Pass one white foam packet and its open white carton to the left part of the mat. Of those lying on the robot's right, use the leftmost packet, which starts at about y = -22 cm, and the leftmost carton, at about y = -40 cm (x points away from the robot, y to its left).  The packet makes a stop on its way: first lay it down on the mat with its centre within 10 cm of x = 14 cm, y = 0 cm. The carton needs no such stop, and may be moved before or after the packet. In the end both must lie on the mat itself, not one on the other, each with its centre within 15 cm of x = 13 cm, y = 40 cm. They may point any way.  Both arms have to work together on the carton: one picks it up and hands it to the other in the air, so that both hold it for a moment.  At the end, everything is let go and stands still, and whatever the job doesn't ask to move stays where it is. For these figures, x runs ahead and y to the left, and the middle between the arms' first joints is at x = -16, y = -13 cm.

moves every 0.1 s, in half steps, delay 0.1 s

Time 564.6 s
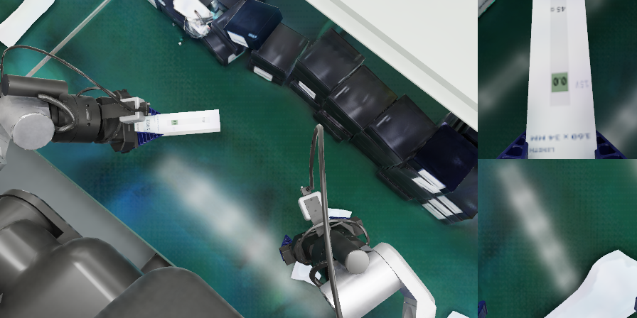C578 R533733263485592536594501534100e573656185 L451727319571568519514512402041e368675251

R510532483497544501500 L394512585501452498490e491484476
R510532483497544501500 L393512582500452500490
R509532485497542501500 L393512582500450500490
R508532484496542500500 L394524581501452498490
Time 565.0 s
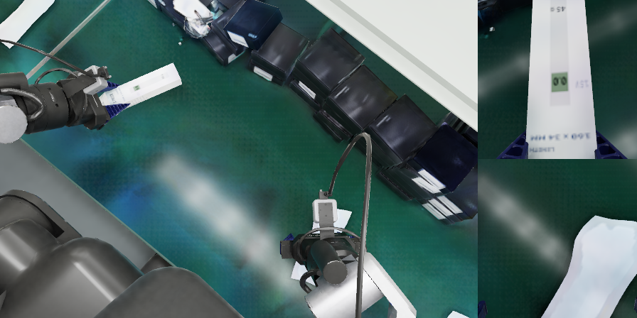C578 R537740260499593537600501501100e570663182 L430729337561567543548512413041e367674246

R510534483496542500500 L395534579501454498490
R509532485497536501500 L402552569501454498490
R508530486496532500500 L410562562501454498490
R505522489496526500500 L430566546499462497490
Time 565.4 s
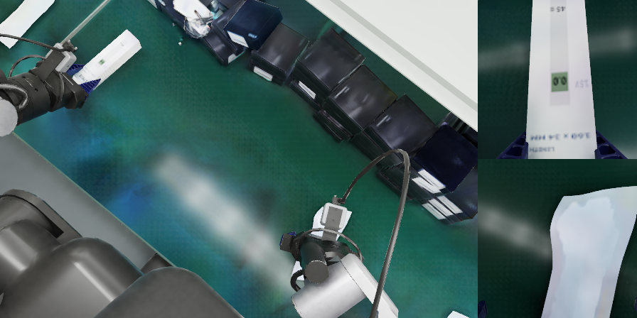C578 R540746258510593535596500472100e567669182 L409737352544566561574512434041e371678246

R504518490497520501500 L445560537499472497490
R502512492499510502500 L471538517498484499490
R500506496 L492514505
hold
